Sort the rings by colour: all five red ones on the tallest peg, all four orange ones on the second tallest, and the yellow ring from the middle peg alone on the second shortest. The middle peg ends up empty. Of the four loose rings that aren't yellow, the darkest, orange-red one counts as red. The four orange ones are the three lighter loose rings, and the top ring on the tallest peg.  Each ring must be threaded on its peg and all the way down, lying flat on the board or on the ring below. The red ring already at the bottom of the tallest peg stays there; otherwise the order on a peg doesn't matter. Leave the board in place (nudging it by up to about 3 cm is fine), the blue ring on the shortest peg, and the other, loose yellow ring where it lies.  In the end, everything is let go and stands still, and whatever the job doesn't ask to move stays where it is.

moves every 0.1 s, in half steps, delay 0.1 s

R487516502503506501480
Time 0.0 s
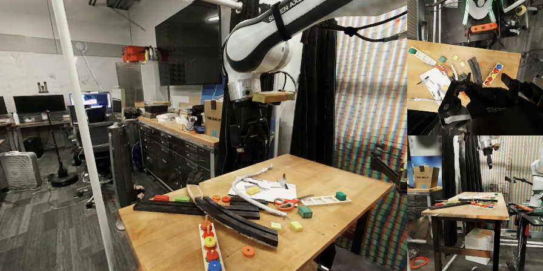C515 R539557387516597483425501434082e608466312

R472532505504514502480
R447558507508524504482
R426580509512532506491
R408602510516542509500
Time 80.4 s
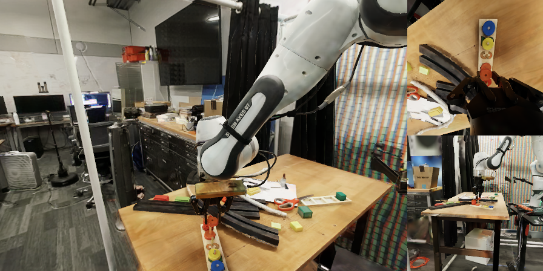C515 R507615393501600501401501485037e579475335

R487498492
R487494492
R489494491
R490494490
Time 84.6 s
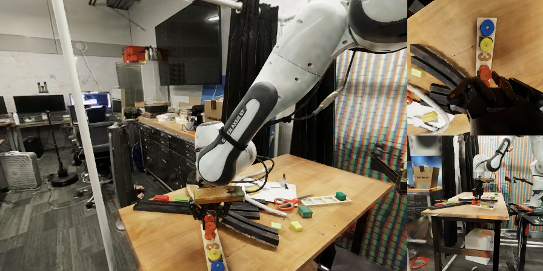C515 R505618392500600500401500483037e576477337

R502540499
R502530499
R503518501
R501506502
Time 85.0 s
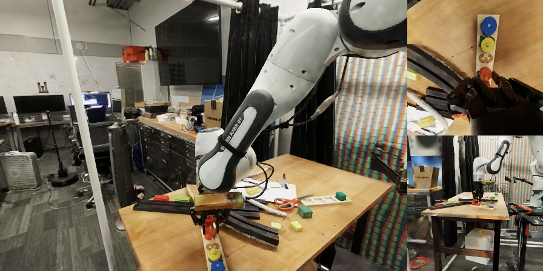C515 R505623391500600499401500483037e574479339

hold
hold
R501500502502500499514
R501500502502500499514
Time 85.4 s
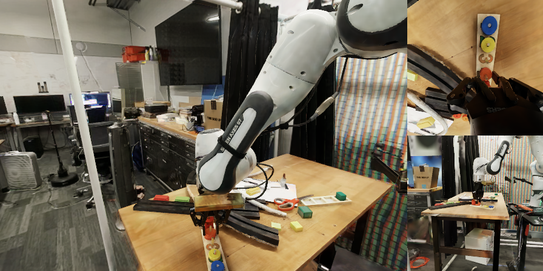C515 R505624391500600499401500483037e574479339

R501498502502500499514
R501496502502500499508
R501472502
R501448502
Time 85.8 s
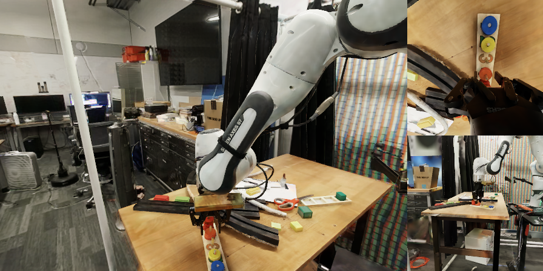C515 R505623391500600500401500484051e574479339

R501412509
R507382514
R516390559498496497500
R526410601498492497500
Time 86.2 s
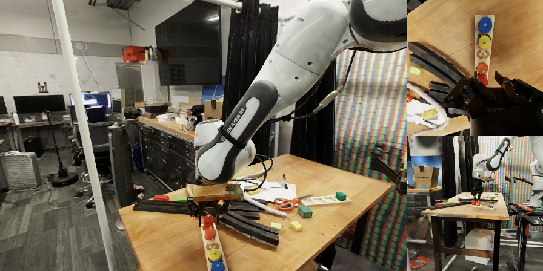C515 R503614394499600501401499484051e577476337

R533446643496488498500
R535476668495486496500
R528498675492484496500
R516508678491484497500
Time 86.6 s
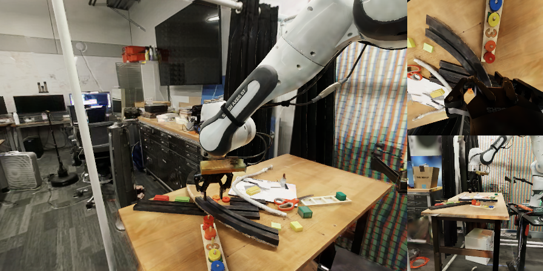C515 R509604415499600504402500480051e580476340

R507518672491484497500
R502522669492484498500
R497538648492484498500
R496552629490486500500
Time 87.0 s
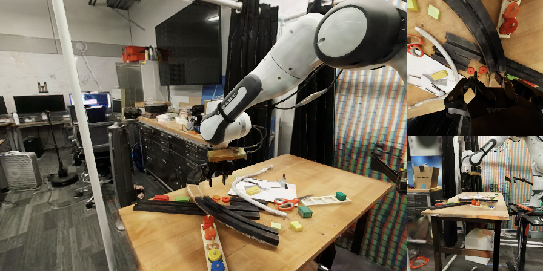C515 R513605441500600504403501474051e576485352

R492562588490490500500
R489568554491492501500
R485546525493494500500
R484522509494494502500
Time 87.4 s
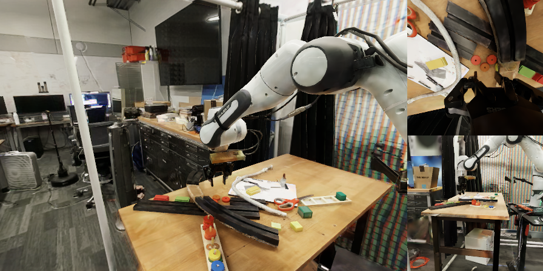C515 R514615454501600503404502471051e572495363

R485502503495496503500
R487492499495496503500
R489490498495496503500
R489492495494496502500
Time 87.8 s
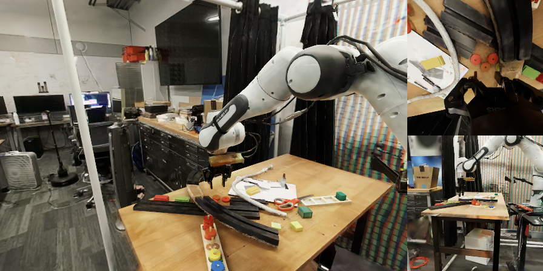C515 R513617456501600502404502471051e571498364

R494496495494496502500
R497498495
R498502497
hold
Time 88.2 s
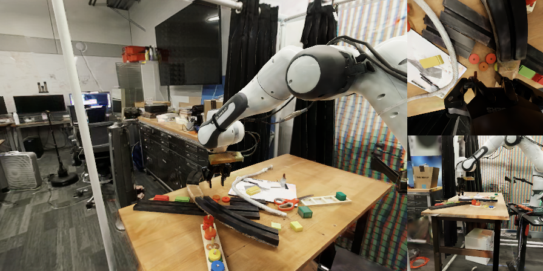C515 R512616455500600500405500469051e571498364

hold
hold
hold
hold
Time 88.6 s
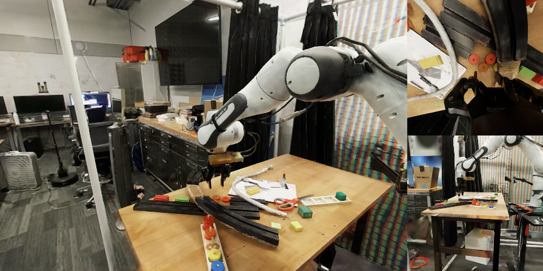C515 R512616455500600500405500469051e571498365

hold
R502510499
R502520499
R502536499
R503544501
R499538503
R496534508
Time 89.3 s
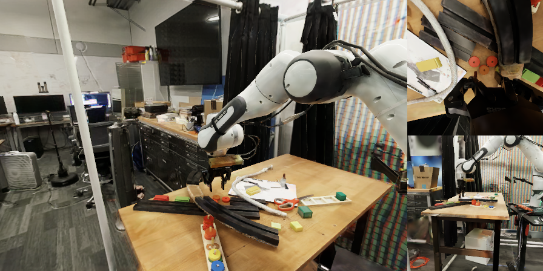C515 R513621454501600498405500469051e570500366

R495530511505500504500
R494526512505500504500
R494520512505500504500
R494518512505500504500
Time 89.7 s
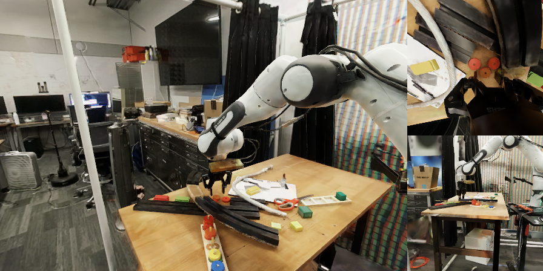C515 R513625454502600497405501469051e569502367

R494518512505500504500
R494520512505500504500
R494520512505500504500
R494518512505500504500
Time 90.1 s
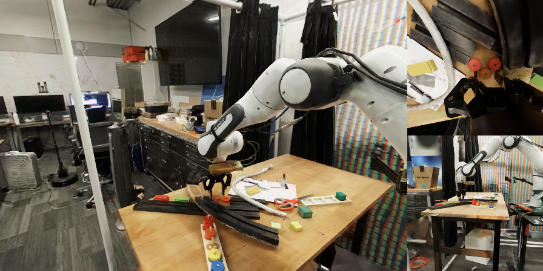C515 R513627454502600497405501469051e569503367

R494514512505500504500
R494508512505500504500
R495504511505500504500
R495504511505500504500
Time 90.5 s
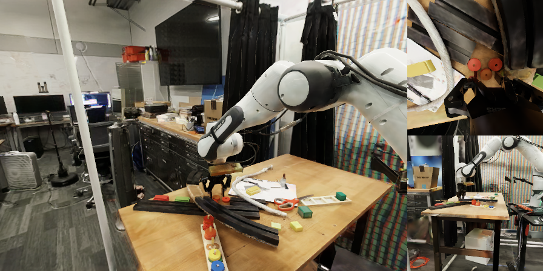C515 R513629454502600497405501469051e569504368

R495504511505500504500
R497504507
R499504503
hold
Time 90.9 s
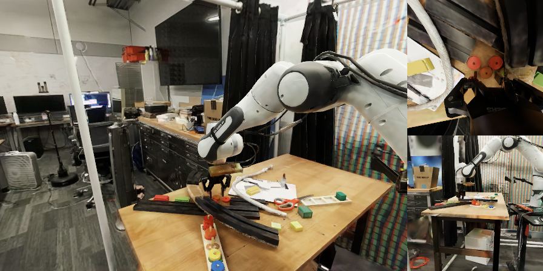C515 R513629455500600499405500469051e569504368

hold
R502498496
R502498496
R502498496
R502498496
R502498496
R502496496
R501496497
R501496497
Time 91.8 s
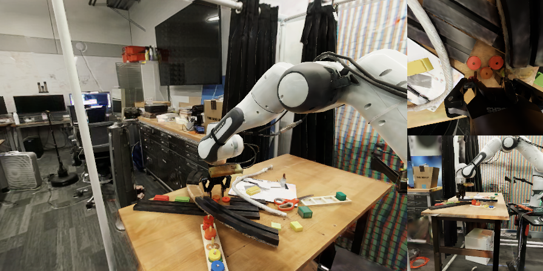C515 R512630455500600500405500469051e569505368

R501494497
R499498498500500500460
R497500499500500500460
R499502498500500500460
R499502498500500500461
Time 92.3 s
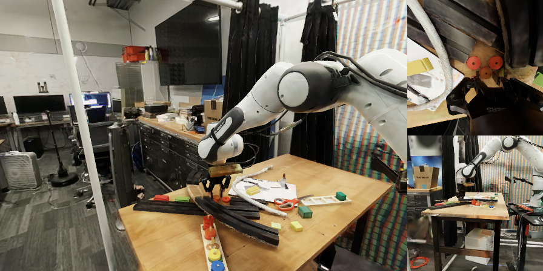C515 R512629455500600500405500469037e569505368

R499502498500500500465
R500502500500500500465
R501502497500500500465
R503502493499500498490
R506484491
R508468487495500496490
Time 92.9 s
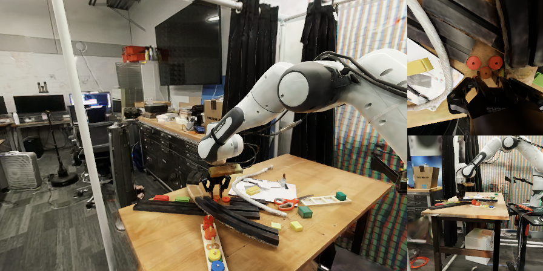C515 R512629455500600500405500469035e569504368

R506434491
R504404492498500497490
R501384477498504497490
R502376460498506497490
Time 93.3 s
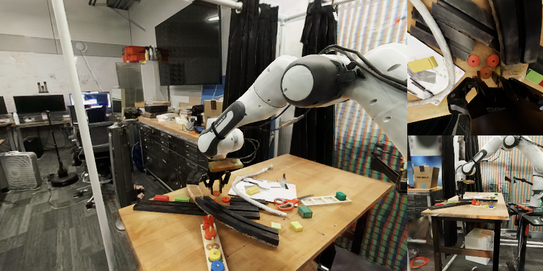C515 R512622455499600500405499469035e570500366

R499400413497510495490
R497424376497512495490
R497456340497514495490
R496478321497516495490
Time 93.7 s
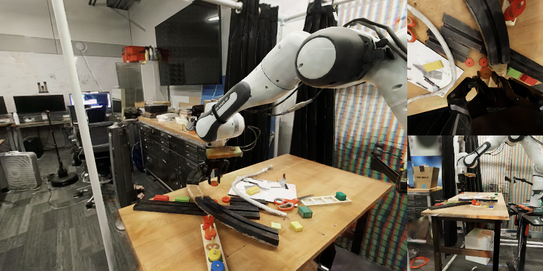C515 R509607446499600500404499471035e573490357

R498488317501516497490
R499492319503516498490
R502494326503516498490
R502494334505516497490
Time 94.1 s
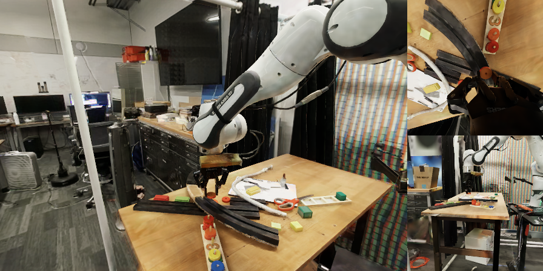C515 R506606418499600497403499477035e576480345

R502502358506514498490
R501514381506510498490
R502528426506508498490
R505540465506506498490
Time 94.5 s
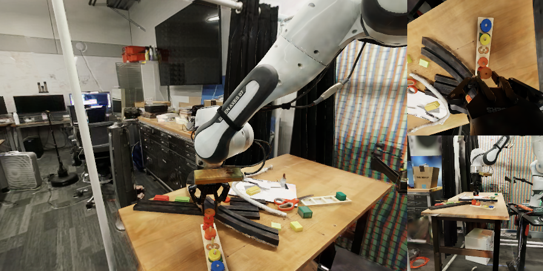C515 R504608395499600497402499481035e580475335

R503542498506504498490
R500542514506504498490
R495530518505504497490
R492520520503504498490
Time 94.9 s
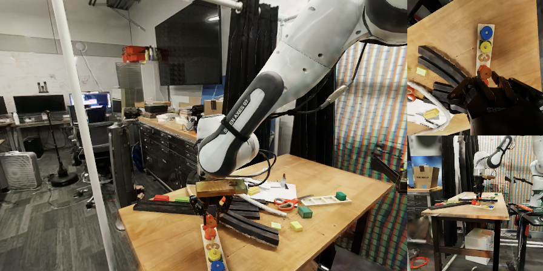C515 R506613390499600498402499482035e579474334

R492512520
R490506521
R490504521
R492506520
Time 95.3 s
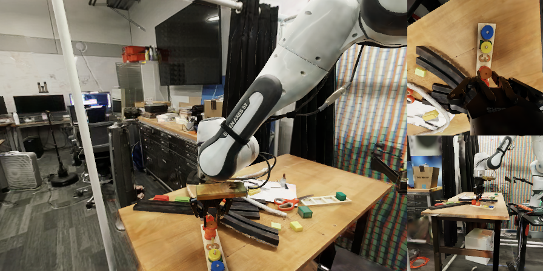C515 R506615390499600498402499482035e578475335

R492506520
R492506517
R494504512
R496502505
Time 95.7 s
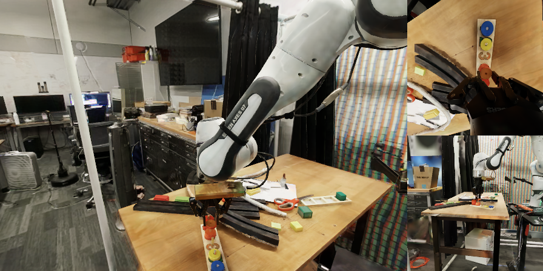C515 R505615392500600500401499484035e578476336

hold
hold
R502496496
R502496496
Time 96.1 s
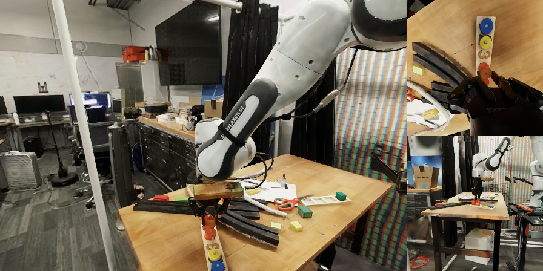C515 R505616393500600500401500484035e577476336

R502496496
R502496496
R502496496
R502496496
R502496496
R503502498
R503506498
R503508498
R503508498
R503510498
R503510498
R503510498
R503510498
R503510498
R503510498
R502508499
R498506501
R497502502
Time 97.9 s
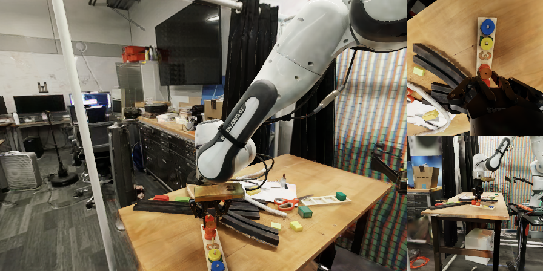C515 R505617392500600499401500484035e576476337

R497502502
R497504502
R498508501
R500512500
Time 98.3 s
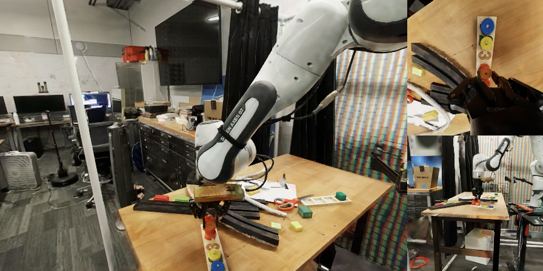C515 R505617393500600500401500484035e576477337

R500516500
R500514500
R500516500
R500516500
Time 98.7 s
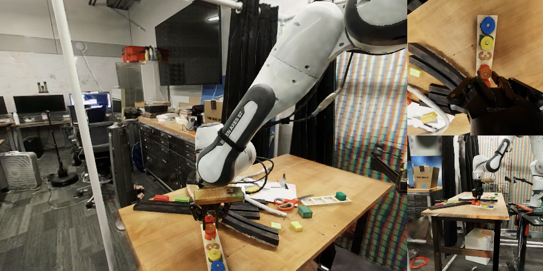C515 R505619392500600500401500484035e575477338

R501512502
R501508502
hold
hold
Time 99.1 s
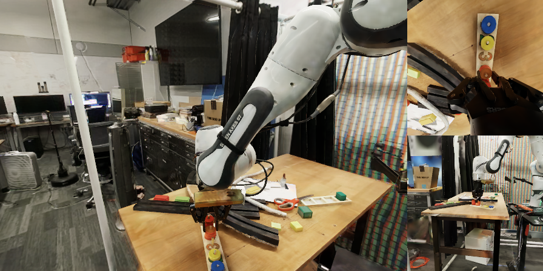C515 R505621392500600500401500484035e574478338

hold
R501502502502500499514
R500502500502500499512
R500500500500500500512
R500498500500500500507
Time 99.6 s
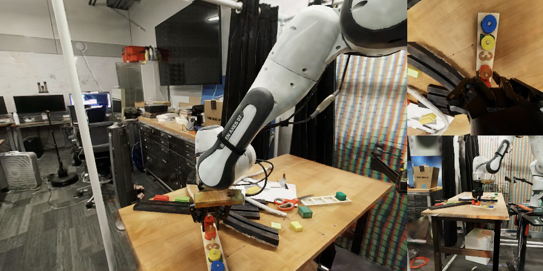C515 R505621393500600500401500483044e574478338

R500474500
R500450500
R501418512
R505392521500498500500
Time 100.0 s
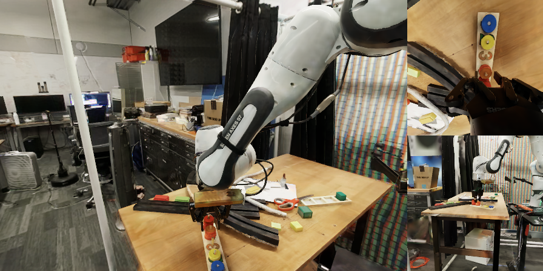C515 R505620393500600501401500483047e575478338

R509400535498474497500
R515420546498450497500
R517448556495432496500
R519470562495424496500
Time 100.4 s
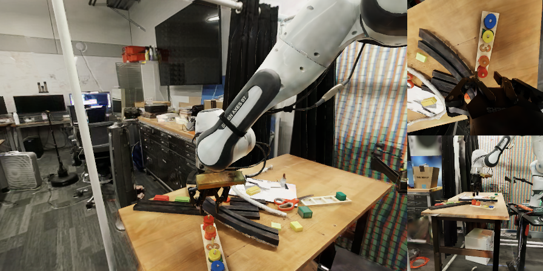C515 R505608399499600503405499470047e579475335

R515482565495420496500
R509490562495420496500
R501494562492418496500
R499496562492418496500
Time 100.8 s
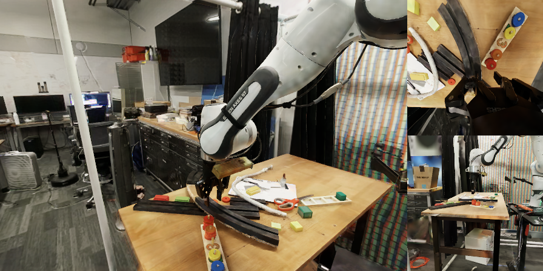C515 R508606409499600503423501436047e580475338

R498494564493418497500
R497494566493418497500
R498494567493418497500
R498494567493418497500
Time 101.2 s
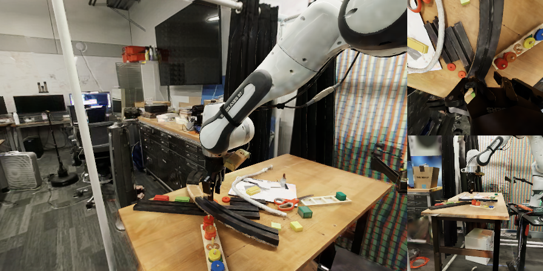C515 R510606420499600503455502411047e580478344

R498494567493416497500
R499494569493416497500
R499498569493416497500
R497500570494418499500
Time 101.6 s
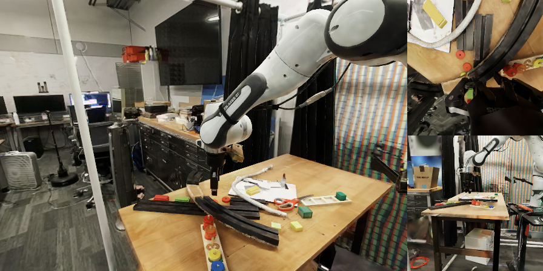C515 R511606430500600502494502400047e579482350

R496506568494418499500
R496510568494418499500
R495520564494420499500
R496528561494424499500
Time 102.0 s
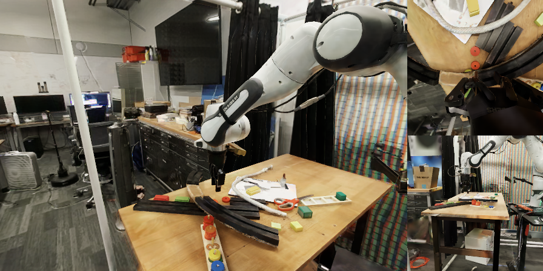C515 R512609440500600502534502406047e579487357

R495538545494448499500
R493544532493470500500
R490528517493484500500
R487510509494490502500
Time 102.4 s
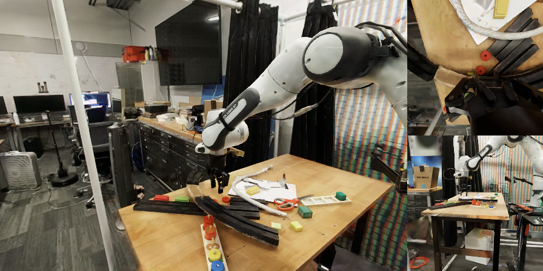C515 R513616446501600502556501417047e578492363

R487494506497494502500
R489484505497494502500
R492482506497496502500
R493484505
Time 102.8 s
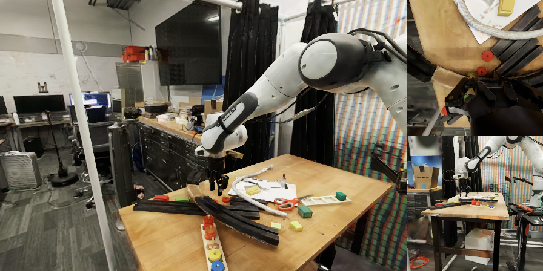C515 R512618447501600501557501418047e577494365

R497488502
R500492500
hold
hold
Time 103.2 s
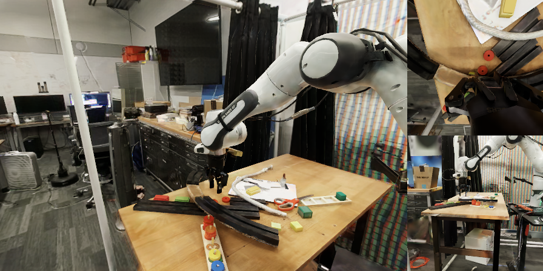C515 R512616448500600500559500419047e578494365

R498504497
R498504497
hold
hold
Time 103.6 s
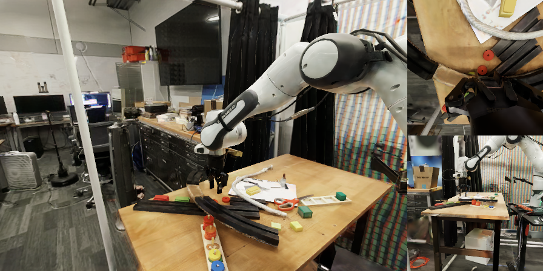C515 R512616447500600499559499419047e578495366

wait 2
R498510501
R500522500
R498536501
R498544504
R497538507
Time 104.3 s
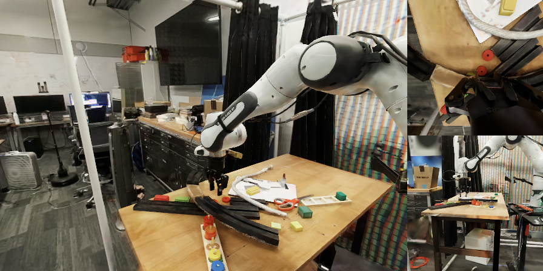C515 R512619446501600498559498419047e578496367

R495536511
R496532512
R497528514506500501500
R497520514506500501500
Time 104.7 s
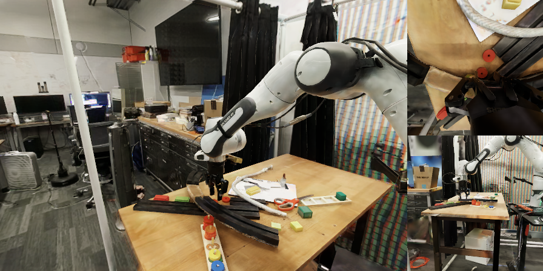C515 R512624446501600497559497419047e577498368

R497520514507500503500
R497520514508500502500
R496520512507500500500
R497520509507500500500
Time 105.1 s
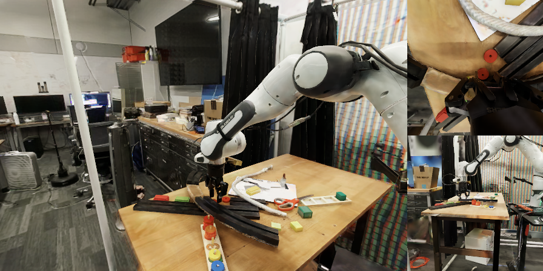C515 R511627446500600497559497419047e577499369

R494518509507500500500
R495512511507500500500
R495508511507500500500
R498506511507500500500
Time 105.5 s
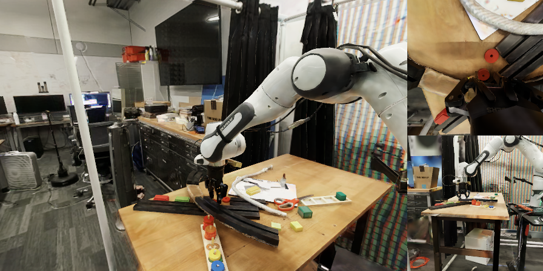C515 R511628446500600496559497419047e576500370

R498506511507500500500
R498506511507500500500
R498506511507500500500
R500506507506500498500
R501504504
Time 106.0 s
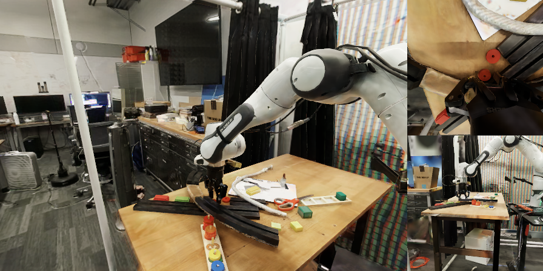C515 R511629447500600498559499419047e576501370

hold
hold
hold
hold
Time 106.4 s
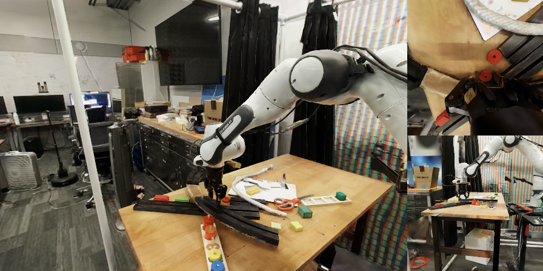C515 R510629447500600500559499419047e575501370

hold
hold
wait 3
R501498497500500500460
R502500499500500500460
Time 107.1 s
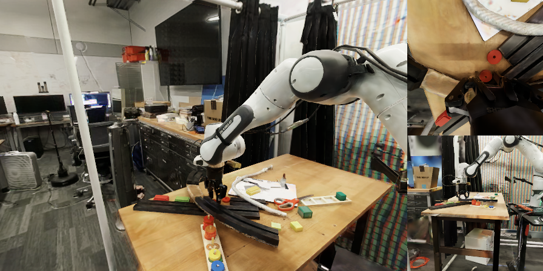C515 R511629447501600500559499419046e575501370

R502500499500500500460
R502500499500500500463
R502500499500500500463
R502500499500500500463
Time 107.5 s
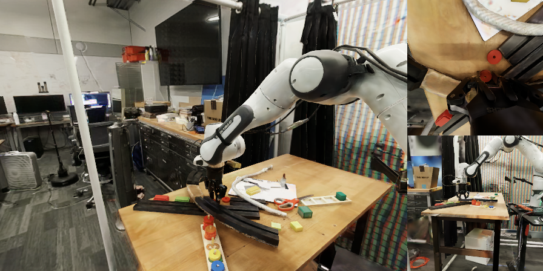C515 R511629447501600500559499419037e575501370

R508498504
R516496509
R516474509
R516452509
R511422505498506501490
